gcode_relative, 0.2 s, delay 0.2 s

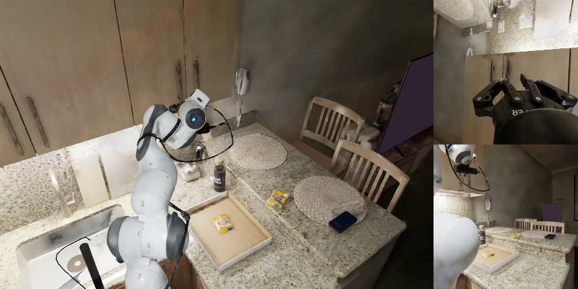R 453 559 702, 37 86 -34, -92 39 -2, 38. Camera -152 -501 1354, 48 66 -58, 80 -59 0

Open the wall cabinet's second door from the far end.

G91 G1 X0.2 Y-0.4 Z-1.7 A-0.1 B-0.2 C0.2 S37.2
